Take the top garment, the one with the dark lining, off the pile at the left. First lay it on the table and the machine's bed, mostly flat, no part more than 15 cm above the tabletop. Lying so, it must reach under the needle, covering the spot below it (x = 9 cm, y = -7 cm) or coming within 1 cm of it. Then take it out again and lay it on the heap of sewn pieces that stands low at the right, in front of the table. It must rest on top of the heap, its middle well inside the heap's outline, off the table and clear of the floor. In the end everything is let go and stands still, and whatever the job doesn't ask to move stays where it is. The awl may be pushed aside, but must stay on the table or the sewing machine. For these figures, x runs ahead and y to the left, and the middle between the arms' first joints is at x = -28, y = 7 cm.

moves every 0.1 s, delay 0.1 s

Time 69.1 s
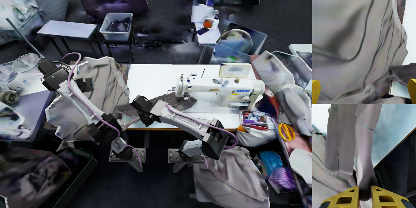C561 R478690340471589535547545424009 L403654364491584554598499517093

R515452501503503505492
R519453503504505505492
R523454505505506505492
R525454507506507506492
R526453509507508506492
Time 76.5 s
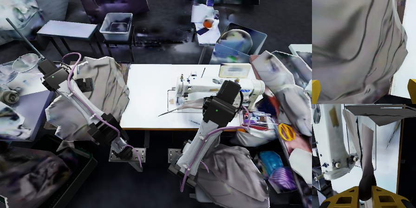C561 R555650330515585551494552415009 L403654364491584554598499517093

R535480494502511490492
R549472491502514485492
R552470490501513483492
R547473489501510483492
R543475487501510484492
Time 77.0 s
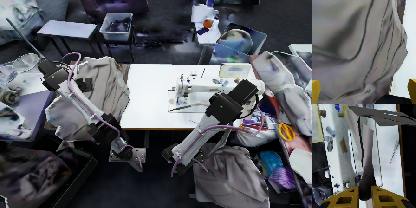C561 R570641325536581547484555418009 L403654364491584554598499517093

R536479489501508486492
R536476487502508485492
R538475485503510485492
R538476485503510486492
R537475483503510485492
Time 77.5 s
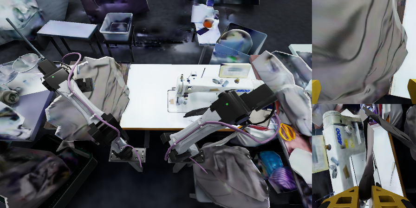C561 R582635316552577538475556421009 L403654364491584554598499517093

R537475480503510485492
R536475478503511485492
R536475475503510485492
R536476473503510485492
R535477473503510486492
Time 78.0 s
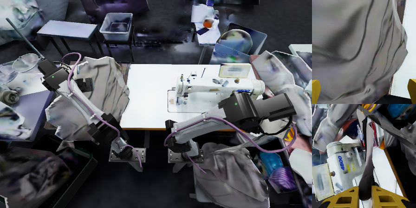C561 R593632305563573527463559428009 L403654364491584554598499517093

R531477472503508486492
R530478469503507486492
R528480467503507486492
R526483466503505487492
R524485465503503487492
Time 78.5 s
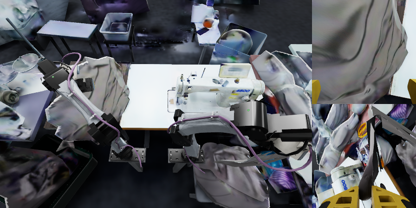C561 R601629290572567518455565438009 L403654364491584554598499517093

R523487463503502488492
R518488476501499489492
R517489476500498489492
R516489472501499489492
R517491463502501490492
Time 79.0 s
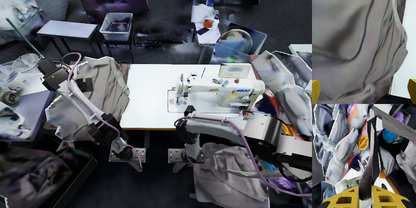C561 R605629276576563516453570446009 L403654364491584554598499517093

R516492471500500491492
R517493472500499491492
R516493470500499491492
R516494461501500491492
R519499457501500492492
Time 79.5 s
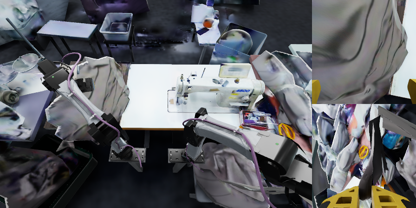C561 R608631262578561514451574453009 L403654364491584554598499517093

R519502459501499492492
R518501464501498492492
R518502464500497492492
R518503463500496492492
R517504465500496493492
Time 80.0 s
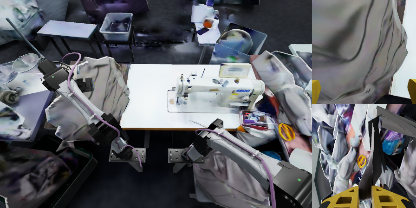C561 R613637245579560516450576459009 L403654364491584554598499517093

R517507464501496494492
R516507466501496494492
R515507470502496495492
R510504481502496495492
R508503487503497496492
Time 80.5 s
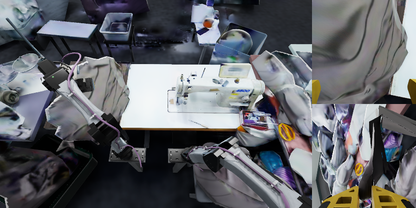C561 R619642229580558517452577459009 L403654364491584554598499517093

R505502491504497497492
R506502490504497497492
R505504490505497497492
R504506493506498498492
R503504495506498498492
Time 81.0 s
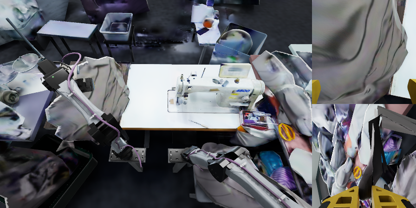C561 R620645224580558518453578459009 L403654364491584554598499517093

R503502497505498498492
R503501497504498497492
R503502497505498497492
R502502497505498497492
R502501498505498497492
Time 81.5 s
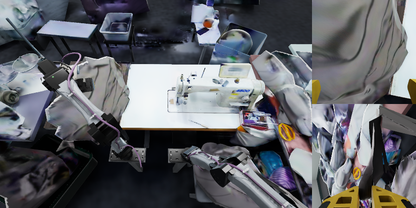C561 R621646221580557518453578459009 L403654364491584554598499517093

R501501501505498498492
R501499503505498498492
R501499504505498498492
R501499504505498498492
R501500504505498498492
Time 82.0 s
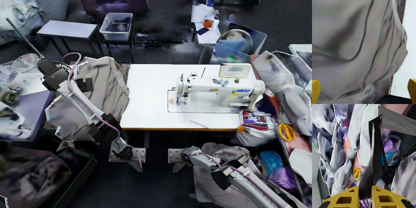C561 R621646221580557519453579459009 L403654364491584554598499517093

R501501503504499498492
R500500502502499498492
hold
hold
hold
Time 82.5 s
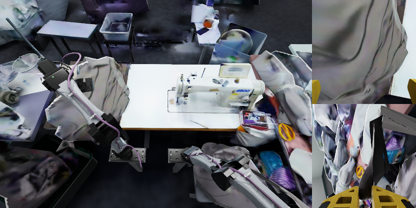C561 R622646221580555522455581462009 L403654364491584554598499517093

hold
R500498500
R500496500
R500495500
R500495500
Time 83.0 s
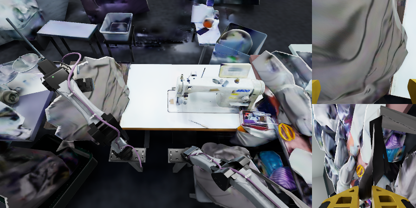C561 R622647221580555523455581463009 L403654364491584554598499517093

R500495500
R499495501
R499495501
R499496501
R499497501
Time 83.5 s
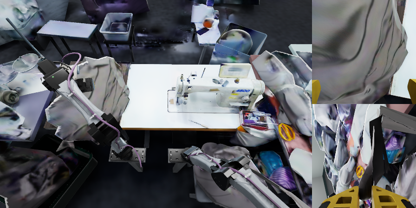C561 R622647221581555522455581462009 L403654364491584554598499517093

R499498500
hold
hold
hold
hold
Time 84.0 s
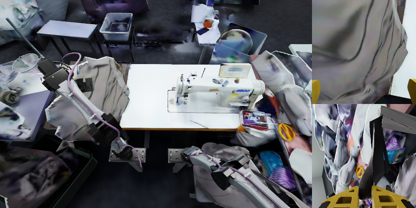C561 R622646221581555522456581462009 L403654364491584554598499517093

hold
hold
hold
hold
hold
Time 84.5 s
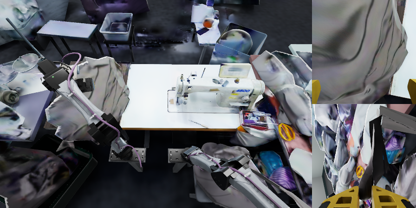C561 R622646221581555522456581462009 L403654364491584554598499517093

hold
hold
hold
hold
hold
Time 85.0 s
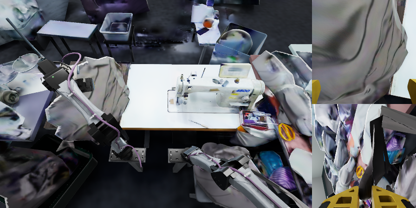C561 R622646221581555522456581461009 L403654364491584554598499517093

hold
hold
hold
hold
hold
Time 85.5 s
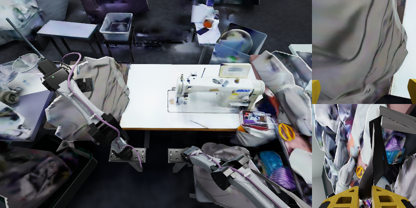C561 R622646221581555522456581461009 L403654364491584554598499517093

hold
hold
hold
hold
hold
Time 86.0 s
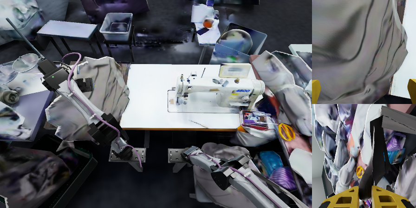C561 R622646221581555522456581461009 L403654364491584554598499517093

hold
hold
hold
hold
hold
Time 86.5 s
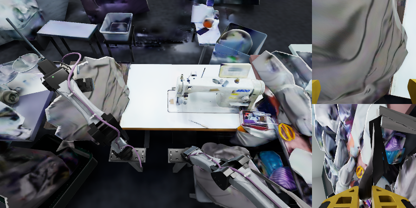C561 R622646221581555522456581461009 L403654364491584554598499517093

hold
hold
hold
hold
hold
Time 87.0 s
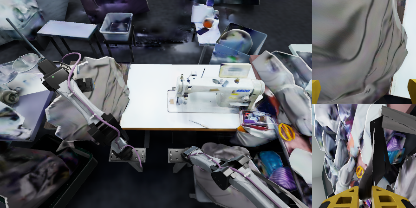C561 R622646221581555522456581461009 L403654364491584554598499517093

hold
hold
hold
hold
hold
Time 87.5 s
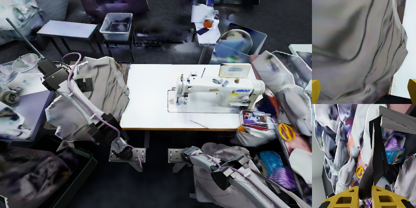C561 R622646221581555522456581461009 L403654364491584554598499517093

hold
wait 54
R505514498502501503492
R509528495504501506492
R512538493505501508492
R514543490505502509492
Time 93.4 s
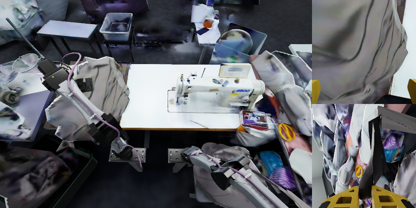C561 R621651221579558523452580464009 L403654364491584554598499517093

R519548489505502509492
R521550488505502509492
R522553490506501509492
R521553492506500508492
R519547495506500507492
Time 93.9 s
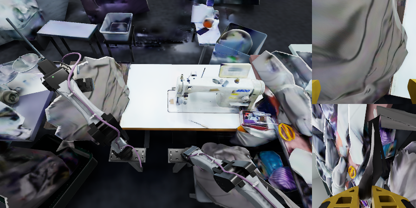C561 R626665218572564527444577470009 L403654364491584554598499517093

R519547504506497506492
R519547512507495505492
R517540513507495504492
R517538520507492502492
R516536527508489499492
